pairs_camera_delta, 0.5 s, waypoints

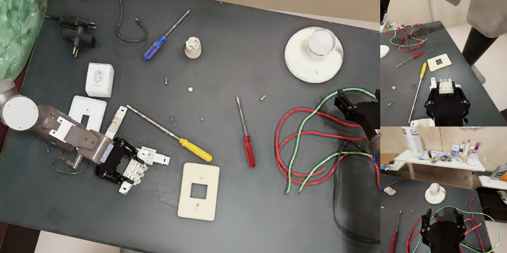R 342 -63 874, -2 -63 78, 100 -1 1, 70. L -120 91 907, 71 49 50, -46 87 -19, 38. Camera 986, 0 -24 -97

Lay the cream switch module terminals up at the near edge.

R: position x=+0 y=+0 z=+0 rotation rx=+0.0 ry=+0.1 rz=+0.0 | L: position x=-31 y=+22 z=+15 rotation rx=-5.9 ry=+8.4 rz=-3.6 grip=-15
